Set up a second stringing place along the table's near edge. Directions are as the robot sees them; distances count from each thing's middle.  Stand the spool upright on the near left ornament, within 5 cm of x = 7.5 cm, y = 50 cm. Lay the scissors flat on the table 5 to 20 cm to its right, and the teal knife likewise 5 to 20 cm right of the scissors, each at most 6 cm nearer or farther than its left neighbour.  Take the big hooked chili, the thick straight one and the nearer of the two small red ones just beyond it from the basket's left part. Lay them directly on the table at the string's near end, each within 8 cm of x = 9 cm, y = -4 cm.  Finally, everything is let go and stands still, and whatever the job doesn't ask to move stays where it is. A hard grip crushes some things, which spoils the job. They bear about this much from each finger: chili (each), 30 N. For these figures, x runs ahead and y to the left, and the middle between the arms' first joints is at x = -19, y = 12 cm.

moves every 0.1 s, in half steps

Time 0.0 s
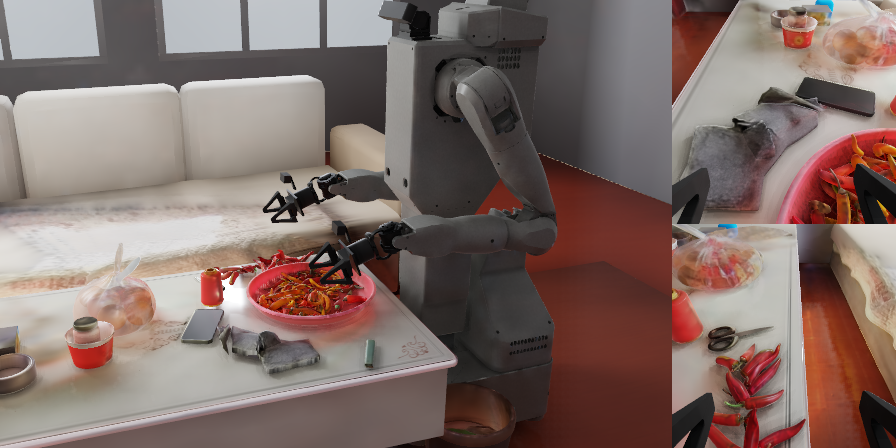C520 R445681762412534465463500593089e596673813 L485681650411533469467499594089e634673708

R492498523501510503500 L514504520508498490460
R481488540502518505500 L527504536515496482460
R475486557504522506500 L539504551521496478465
R474486554504520506500e491504497 L540504553523496479486
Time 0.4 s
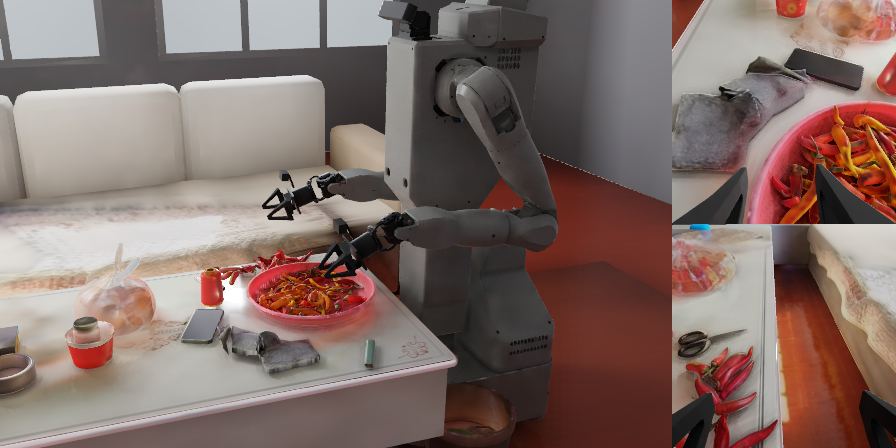C520 R442681770408533477474497597089e596673811 L491683658416548473466493594041e636672713

R473488556503520503500e483506505 L542504549521498478500e520488516
R471486555502518501500 L541504551519500477500e521488506
R471484555501514498500 L539506551515504478500
R471486555500512496500 L541510545513504477500
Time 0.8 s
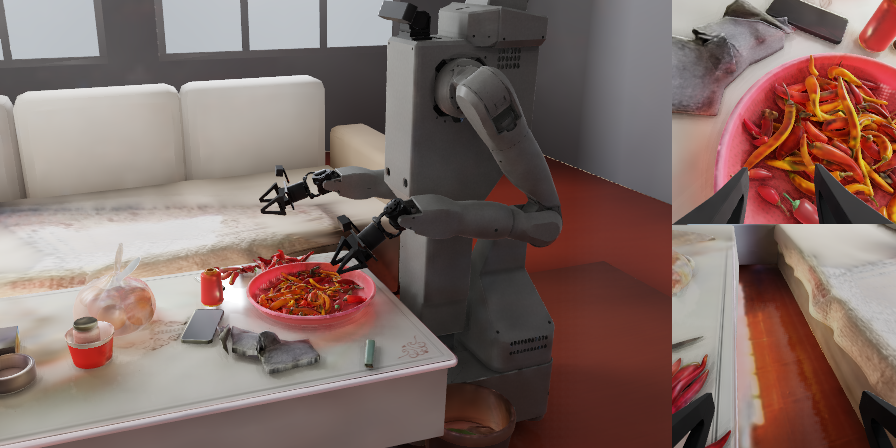C520 R437679782406533488486495599089e593674811 L499686669426564482466487593041e640669714

R472486554498508495500e470508517 L529508532511502483500
R472486554496506492500e466508524 L518504521506502489500e527498433
R471486555497504490500 L514502509500504494500
R470482557497504490500 L515502501498504493500
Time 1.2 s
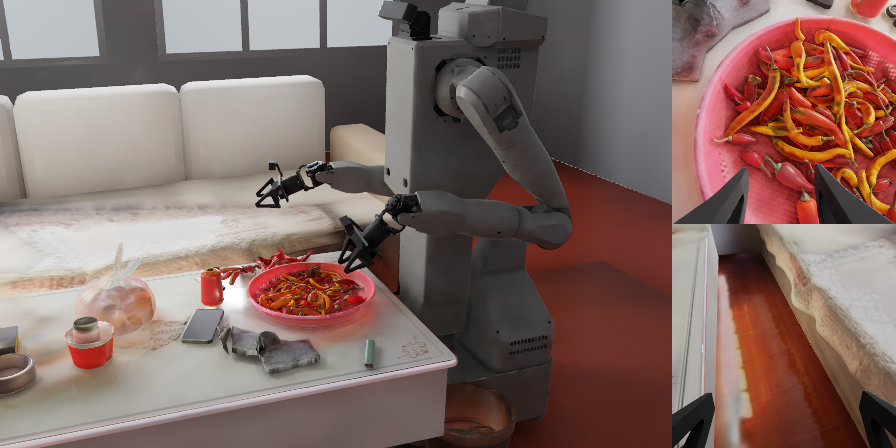C520 R433679793408539493491498600089e589676813 L503688675430571488467484593041e644668708

R481486527496500494500 L512500509503504492500e518498411
R491490501 L509500516503506492500e515496412
R498494489 L513504505497506490500
R498496493 L511504510499506491500
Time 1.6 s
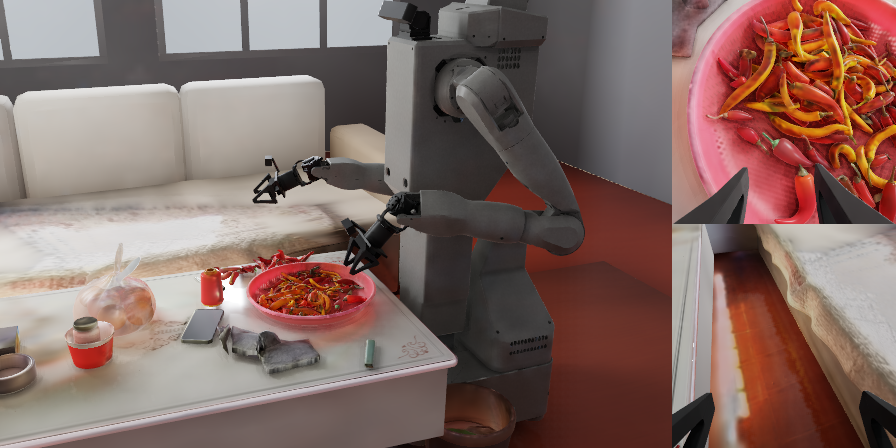C520 R430677798409541493492499600089e585677814 L507691678436577492469484594041e648667691

R500496496 L511506521503508491500
R498494495e497498514 L512506519502508490500e502492426
R500496496e497498514 L520514522501512485500
R500496496 L522518527500514483500
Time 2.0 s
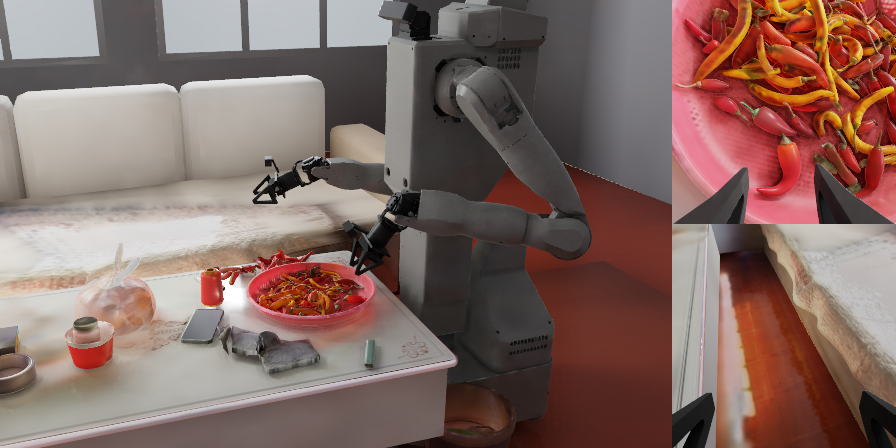C520 R430677796409541491490501600089e585677815 L512695686444583499473483595041e648665678

R499498504 L515512518500510489500
L507510511498508493500
L505514508497508490500e481494442
L505516515500510489500e476494438
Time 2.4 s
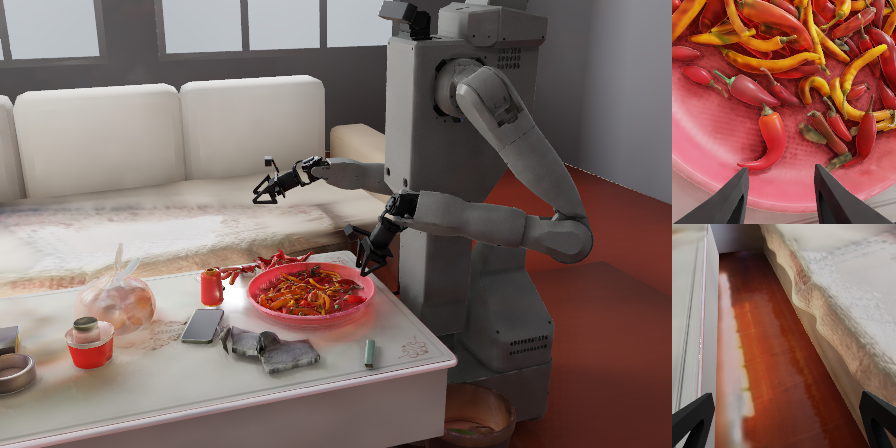C520 R430677796409541491491500600089e585677815 L515698691451587504478483596041e647664669

L500510500498508495500
L495502490494502498500
L492504497e483494460
L488506498e479492447
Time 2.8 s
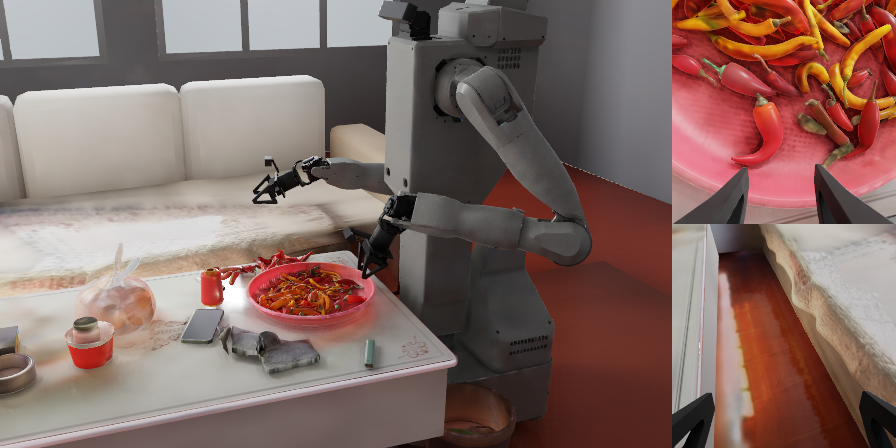C520 R430677796409541492491500600089e585677816 L516701693455589505481485597041e645663662

Re501498513 L486508486
Re501498515 L485508477495498502500
L486508493e483494466
L488502498e484494469
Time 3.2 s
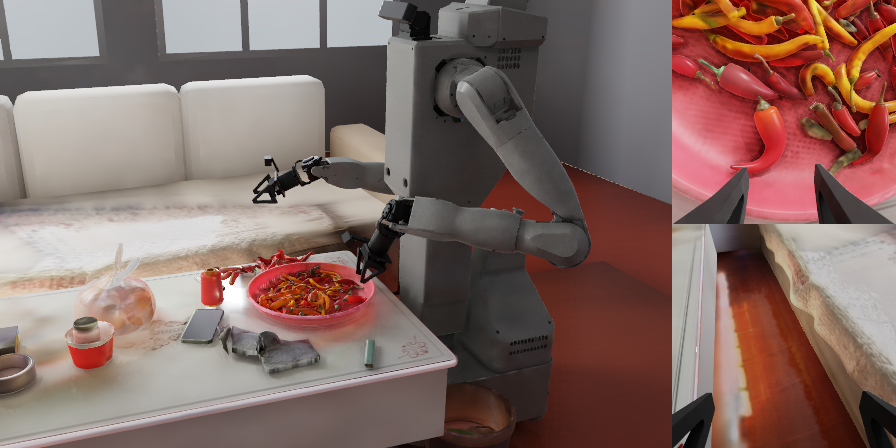C520 R430677797409541492491499600089e584676818 L516704693455589506482484597041e642661655

L491496490
L488492481494498504500
L490492492
L492492493
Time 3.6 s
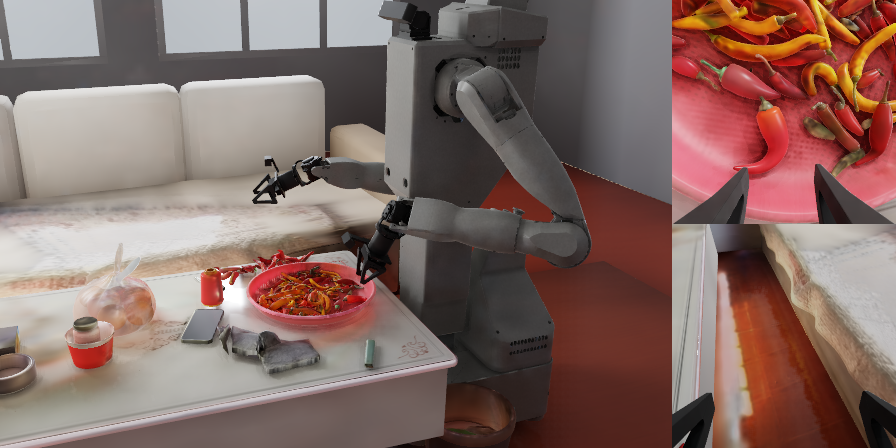C520 R430677797409541492491500600089e584676818 L515704692455589505482485597041e641660652

L491494495
L493496495
L497496497
hold
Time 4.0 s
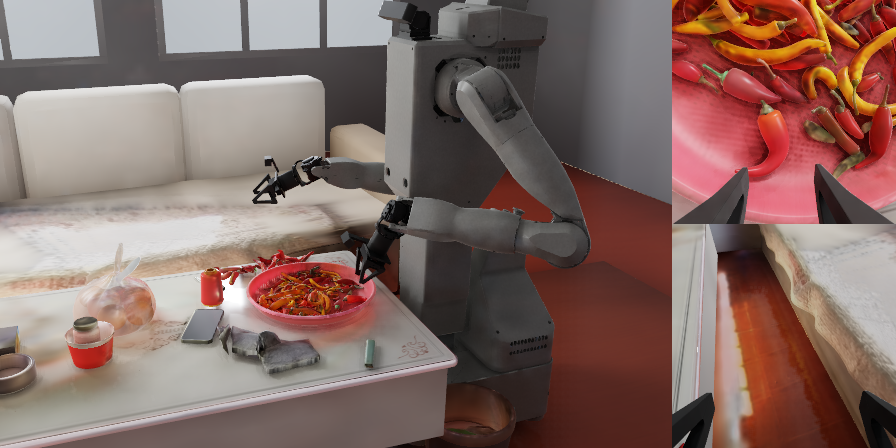C520 R430677797409541492491500600089e584676818 L515704691454589505482486597041e641661651

hold
L487522495502498494500
L477540492502496490500
L477534492501496492500e461512484
L482526498502498494500e463502467
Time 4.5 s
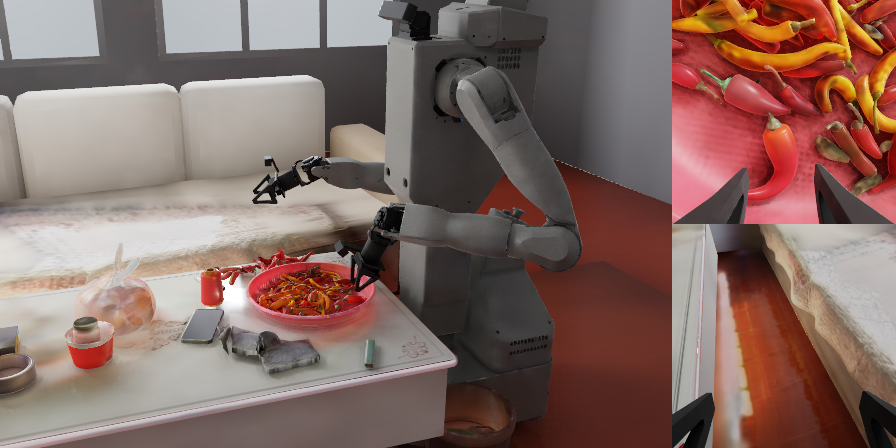C520 R430677797409541492491500600089e584676818 L512709691459591505478485597041e636664653

L486526497
L484530486498498495500
L489526496
L493514506e476494468
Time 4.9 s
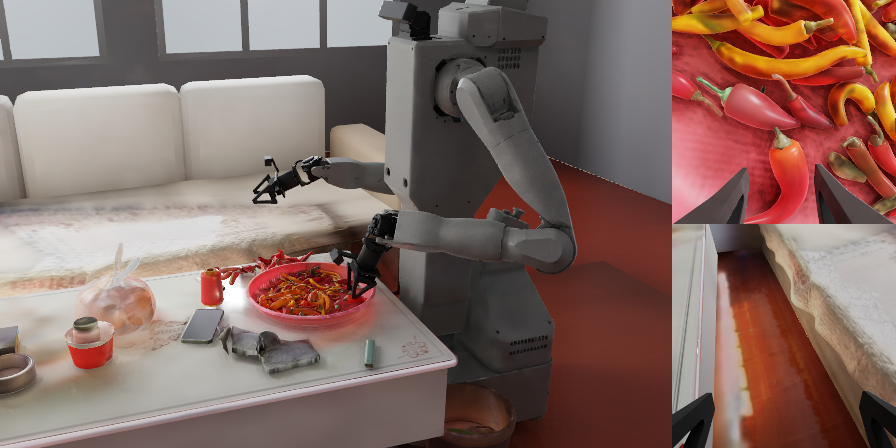C520 R430677797409541492491500600089e584676818 L509714688461592503477487596041e632664650

L496512505e476486455
L495510492
L490510481
L494516498e484494479
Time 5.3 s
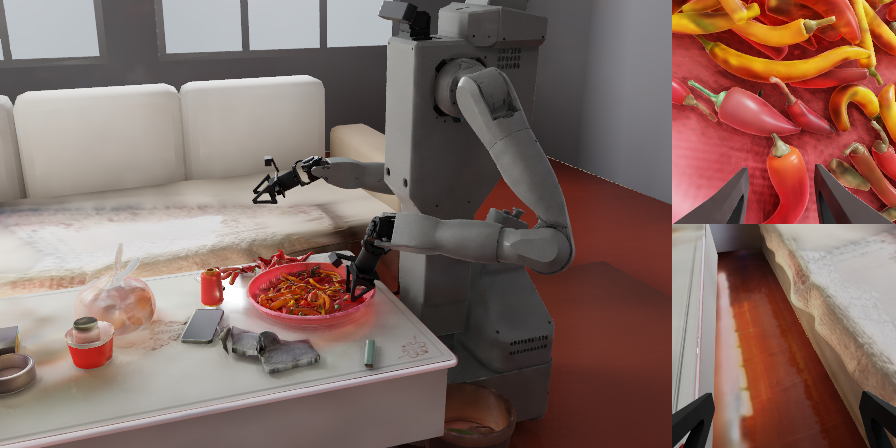C520 R430677797409541492491500600089e584676818 L508716689461592504477487596041e629662644

L496516505e483492477
L496510500
L495502490
L500500496
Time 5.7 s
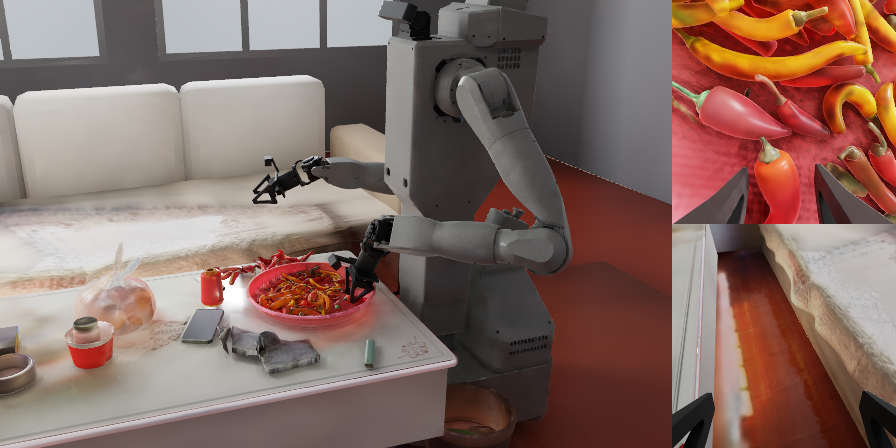C520 R430677797409541492491500600089e585676818 L508718691461592505478486596041e627662642

hold
hold
L500500500501500498495
L500500500501500498495
L498500499500500500492
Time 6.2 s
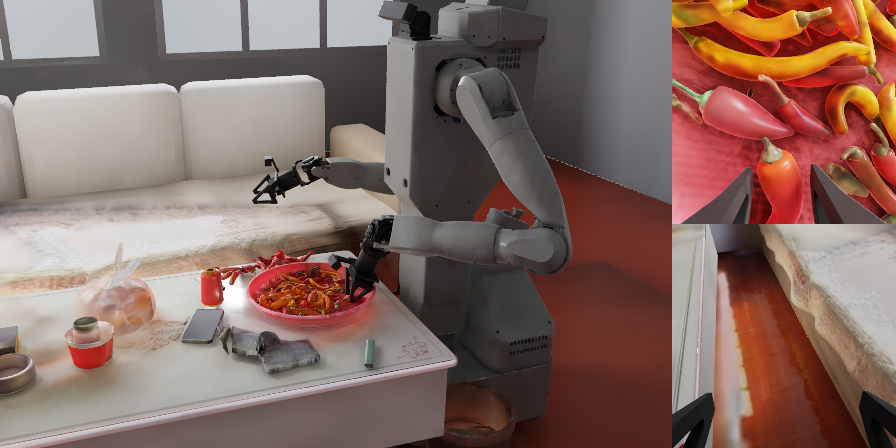C520 R430677797409541492491500600089e585676818 L508718690461592505478486596036e627662642

L498500499500500500492
L500500500500500500492
L500500500500500500492
L500500500500500500492
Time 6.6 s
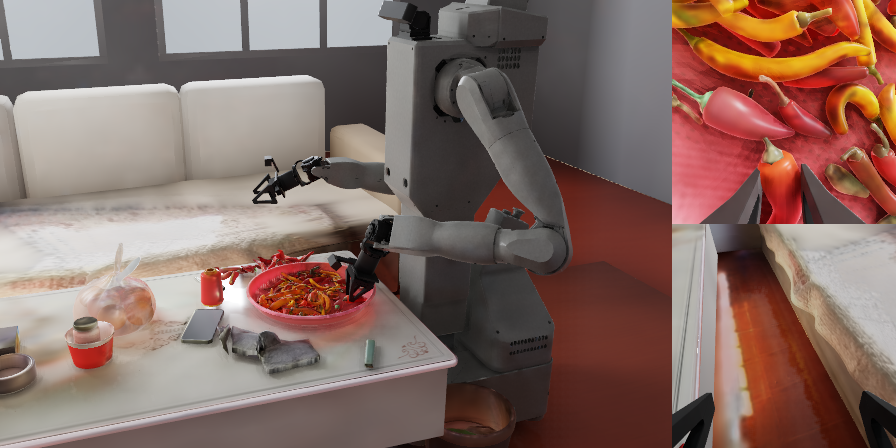C520 R430677797409541492491500600089e585676818 L508718690461592505478486596022e627662642

L500500500500500500492
L500500500500500500492
L500500500500500500492
L500500500500500500492
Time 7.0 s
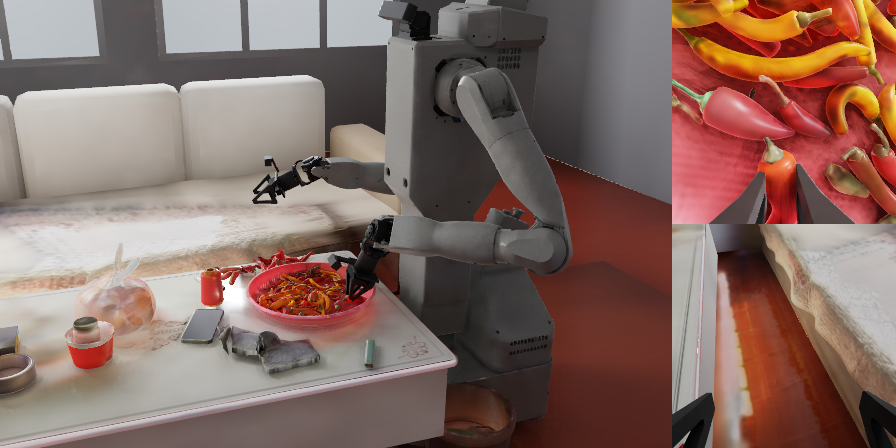C520 R430677797409541492491500600089e585676818 L508718690461592505478486596017e627662642

L500500500500500500495
L500500500500500500495
L502482501500500500506
L506462502
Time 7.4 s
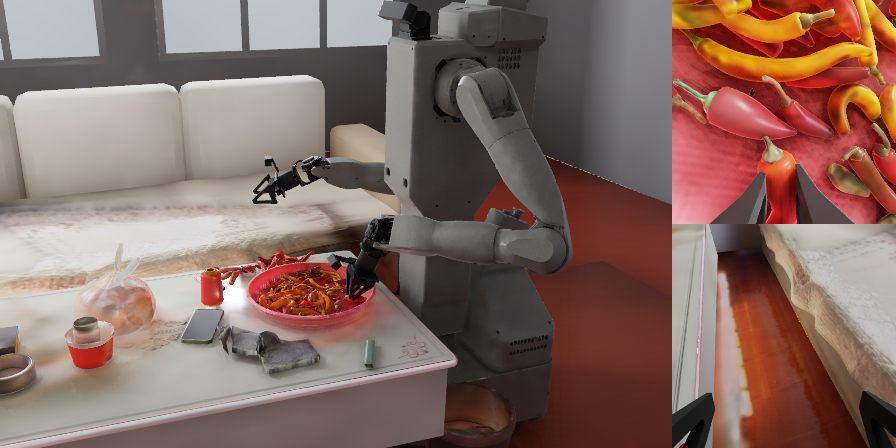C520 R430677797409541492491500600089e585676818 L508716689462592504477486596017e627661641

L509442505502508501500
L512434509503516503500e491462437
L512462509504512501500e485462437
L508482495500506500500e488470451
